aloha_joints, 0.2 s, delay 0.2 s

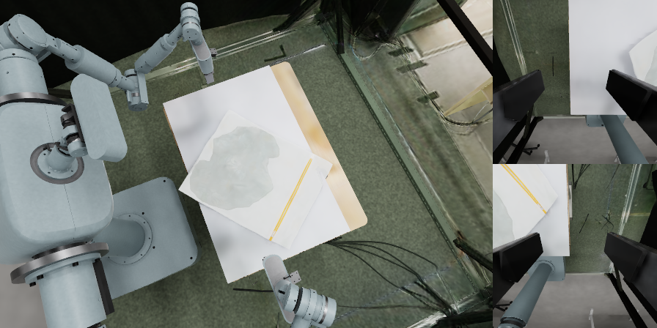R joints 0 38 59 -118 74 117 48, 392 -404 232, 1 1 -100, -1 -100 -1, 88. L joints -156 -90 103 -113 -6 132 -16, 458 401 145, 2 0 -100, 0 -100 0, 88. Camera 348 -292 1168, 10 26 -96, 92 -39 -1
[-2.727, -1.566, 1.792, -1.981, -0.107, 2.306, -0.285, 1.00, 0.008, 0.657, 1.025, -2.054, 1.294, 2.050, 0.840, 1.00]

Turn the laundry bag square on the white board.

[-2.702, -1.585, 1.820, -1.989, -0.087, 2.295, -0.305, 0.87, 0.004, 0.695, 0.997, -1.995, 1.222, 2.019, 0.795, 0.86]
